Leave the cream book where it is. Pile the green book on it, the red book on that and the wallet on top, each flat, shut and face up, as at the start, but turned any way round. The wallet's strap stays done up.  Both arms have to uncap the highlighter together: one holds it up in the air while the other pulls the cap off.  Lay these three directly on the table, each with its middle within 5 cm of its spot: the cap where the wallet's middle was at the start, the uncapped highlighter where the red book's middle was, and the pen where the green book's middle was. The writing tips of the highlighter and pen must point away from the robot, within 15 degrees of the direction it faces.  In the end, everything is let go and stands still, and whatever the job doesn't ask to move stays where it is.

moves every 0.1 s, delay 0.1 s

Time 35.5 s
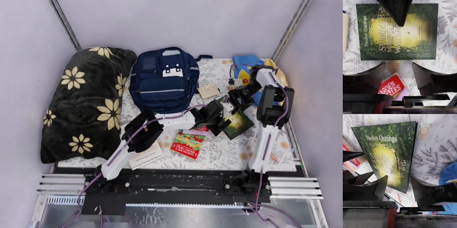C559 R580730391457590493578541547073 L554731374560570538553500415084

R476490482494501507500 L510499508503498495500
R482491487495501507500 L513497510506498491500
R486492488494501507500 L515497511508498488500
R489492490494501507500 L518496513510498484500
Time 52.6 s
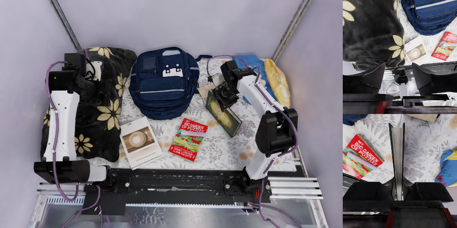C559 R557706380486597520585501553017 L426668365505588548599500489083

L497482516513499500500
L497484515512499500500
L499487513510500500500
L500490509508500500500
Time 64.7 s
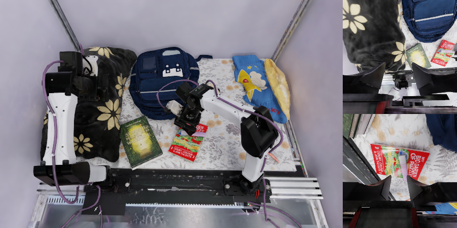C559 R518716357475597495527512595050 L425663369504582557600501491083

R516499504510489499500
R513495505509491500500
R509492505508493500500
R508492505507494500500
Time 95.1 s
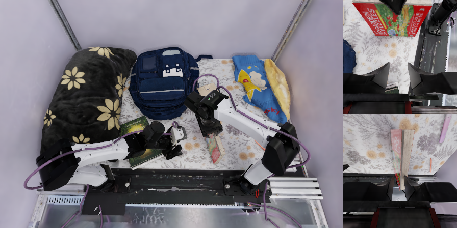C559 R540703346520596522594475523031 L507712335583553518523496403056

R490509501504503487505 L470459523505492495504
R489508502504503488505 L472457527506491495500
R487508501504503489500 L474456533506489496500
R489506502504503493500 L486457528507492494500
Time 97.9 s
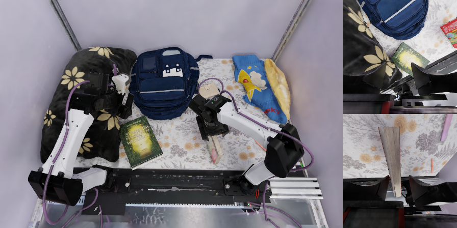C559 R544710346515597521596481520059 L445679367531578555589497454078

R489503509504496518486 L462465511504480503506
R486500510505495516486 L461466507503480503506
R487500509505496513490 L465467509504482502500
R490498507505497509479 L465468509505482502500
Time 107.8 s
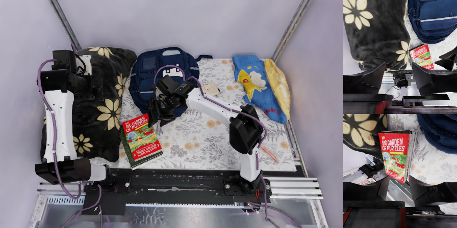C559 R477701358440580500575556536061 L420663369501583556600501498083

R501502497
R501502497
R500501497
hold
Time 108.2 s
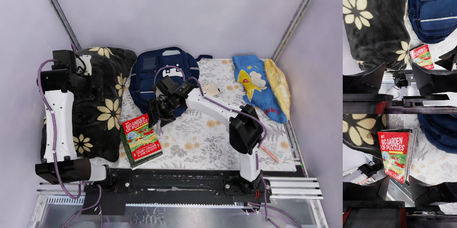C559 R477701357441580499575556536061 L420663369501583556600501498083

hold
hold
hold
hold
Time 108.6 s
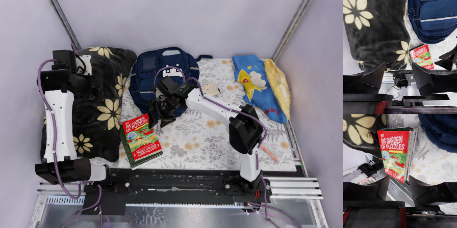C559 R477702356441580498575556536061 L420663369501583556600501498083

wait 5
R506499506502501499500
R512500510503501498500
R524501519505502496500
R534503526507503494500
R538505527507503493500
R542506527508502491500
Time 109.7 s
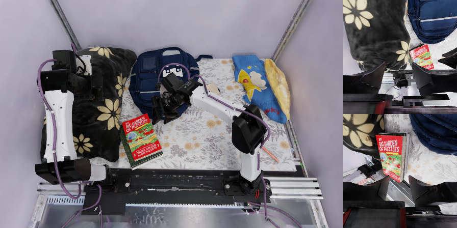C559 R483701362441580503576555536061 L420663369501583556600501498083

R542507526508501490500
R544508527508501489500
R534509519506501491500
R536509519506501490494
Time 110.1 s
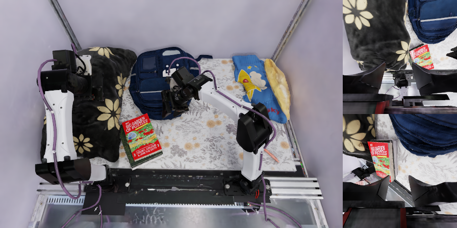C559 R495701372445583512580547537061 L420663369501583556600501498083

R537509519506501490494
R541508524507501490495
R534507519505501491500
R537507521506501491500
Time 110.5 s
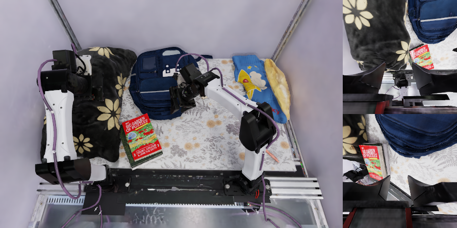C559 R503701377449585517583542538056 L420663369501583556600501498083

R537507520506500490500
R541507523507500489500
R533506517505500491500
R536506520506501491500
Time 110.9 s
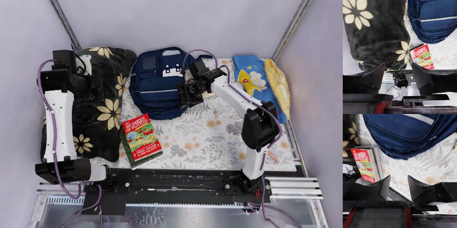C559 R512702384454586522585535539056 L420663369501583556600501498083

R536505521506500491500
R541505524507500490500
R532505519505500491500
R533506524506501491494
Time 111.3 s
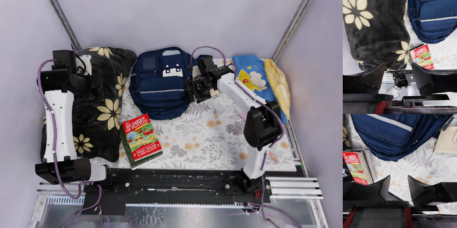C559 R522703390459587528587529539056 L420663369501583556600501498083

R531507528507501491494
R531508533507500491495
R528511542508501491500
R524514551508502491500
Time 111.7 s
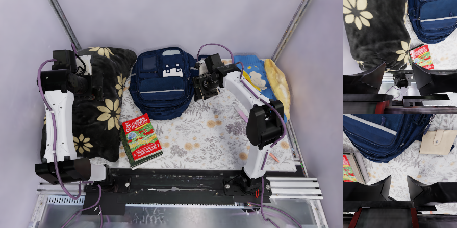C559 R531703395464587533589523539050 L420663369501583556600501498083

R518519555508501491500
R515523555507501491500
R514524555507501492500
R514522556508502492500
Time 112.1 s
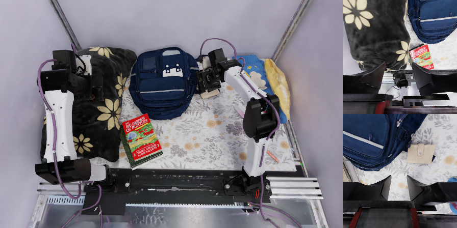C559 R536706409469587539591515539050 L420663369501583556600501498083

R511517544506502494500
R511518543506502493500
R510519544506502493500
R511520551507502493500
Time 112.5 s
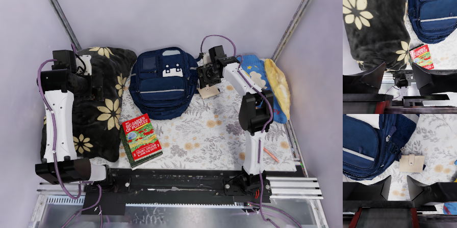C559 R539709420472585544592510538050 L420663369501583556600501498083

R511521541505502494500
R511525536503502494495
R508524531502502494495
R505521532503501495500
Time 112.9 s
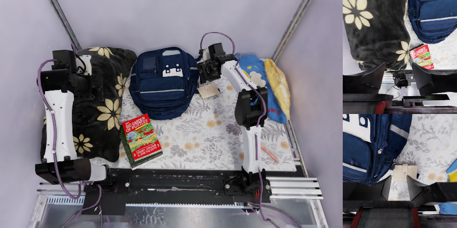C559 R540713431475584549592506538047 L420663369501583556600501498083

R505523527502501495500
R506524520500501495500
R506521518500502495500
R506519516500502496500
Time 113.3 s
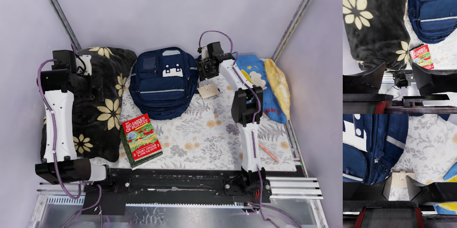C559 R540716437476582551592503538046 L420663369501583556600501498083

R506520513499502496500
R505522510498502496500
R505523511498502496500
R505524510497502496500
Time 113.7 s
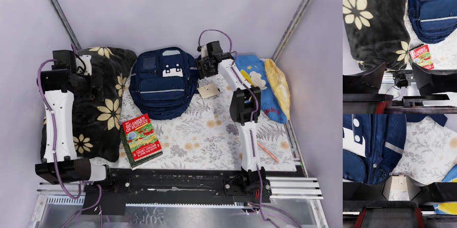C559 R540717441476581553593503538046 L420663369501583556600501498083

R506522507497501496500
R506520504497501496500
R507518501497501496500
R507517502497502496500
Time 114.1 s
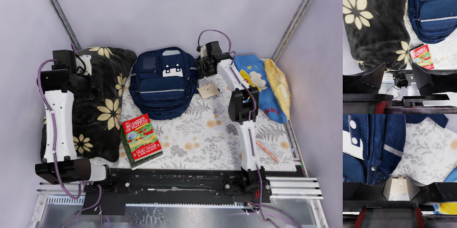C559 R539718442476581553593503538046 L420663369501583556600501498083

R506517502497502496500
R507517502497502496500
R506516501497501496500
R505513500498501497500
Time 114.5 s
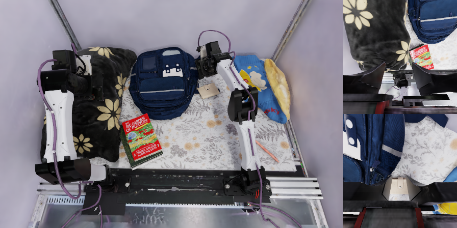C559 R540720443478582552593502537046 L420663369501583556600501498083

R503506500
R501498501
R500496501
R499496501
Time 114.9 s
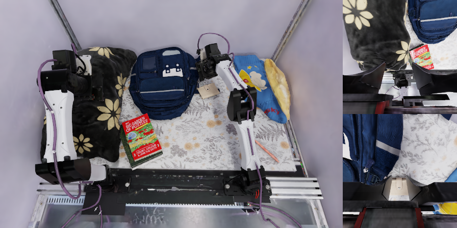C559 R541723443480584551593500536046 L420663369501583556600501498083

R499496501
R499496501
R499496501
R499497501
R499497500
R499497500
R499496500
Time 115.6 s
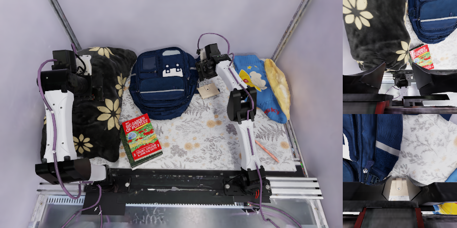C559 R541724443480584551593500536046 L420663369501583556600501498083

R499494500
R499494500
R500498499
R501503498
R501509497500500501494
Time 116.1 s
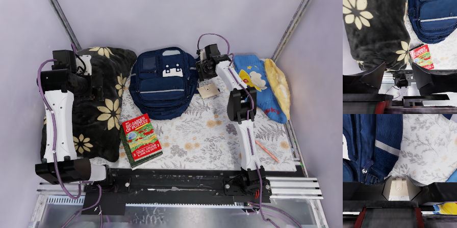C559 R541725442480584551593500536046 L420663369501583556600501498083

R501511499501500501494
R500511502
R500510504
R499504505503500501500
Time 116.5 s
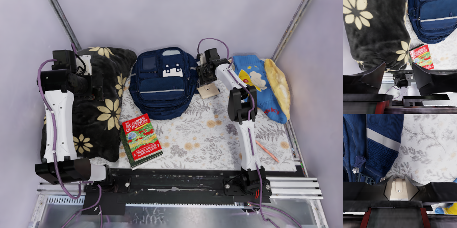C559 R542731440481585549593500536040 L420663369501583556600501498083

R499499505504500501500
R501498500
R502497496
R504494490501497500500
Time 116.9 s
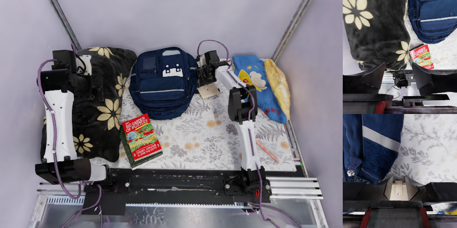C559 R542733441480584551593500536040 L420663369501583556600501498083

R505495485500495500500
R506496480500491500500
R505496478500489501500
R505497477500487501500
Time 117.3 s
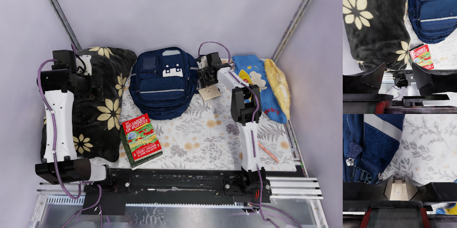C559 R544732436479584550592499540040 L420663369501583556600501498083

R504498478500486501500
R504499478500485501500
R504500477500484501500
R505501477499484501500
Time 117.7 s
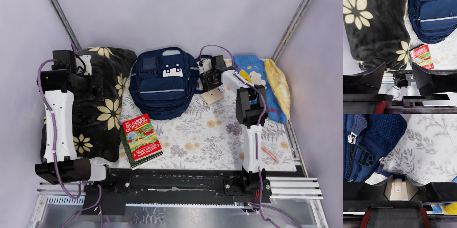C559 R546731430473583548587499550040 L420663369501583556600501498083

R505501476499485501500
R503501481498488501500
R501502486498491501500
R495493494498494501500
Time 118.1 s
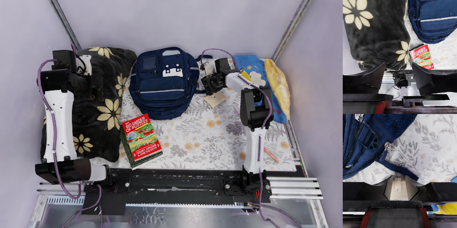C559 R548730425468583546580498559040 L420663369501583556600501498083

R491485499497495501500
R491475499497497501500
R492466501498497501500
R494476498497500501500
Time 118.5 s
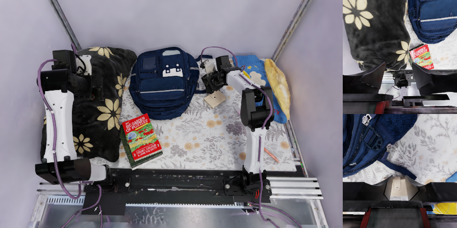C559 R548725426467583546579498561040 L420663369501583556600501498083

R495488492496503501500
R496494489495510501504
R498494488496517501500
R498495486496523501508
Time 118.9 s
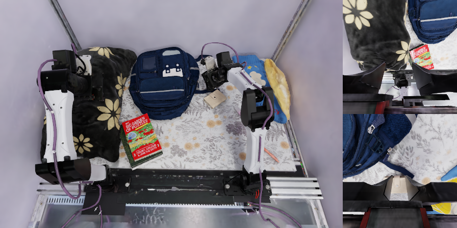C559 R548722426468583546581498559042 L420663369501583556600501498083

R498497486497526501506
R498497489498528500508
R500498491498530500505
R501498492498531500507
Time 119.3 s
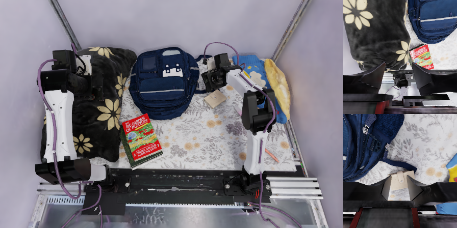C559 R548720422479584549592500540051 L420663369501583556600501498083

R502498492499531500505
R503499491499532500508
R503499489498532500505
R504500489498532500508
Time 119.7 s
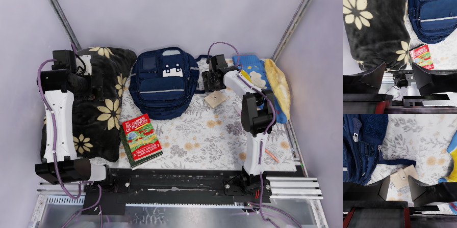C559 R549719420493585553599499514059 L420663369501583556600501498083

R505501486497532500505
R506502485497532500508
R506502484497532499505
R505502485497532499508
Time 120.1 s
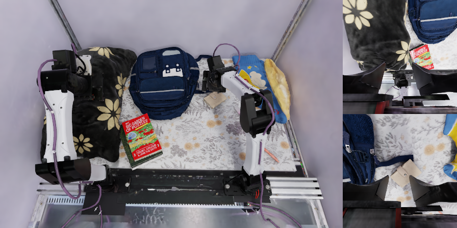C559 R550720418506585552599500487067 L420663369501583556600501498083

R505501485497532499505
R505501487498532499507
R506501488498532499505
R506504488497532498508
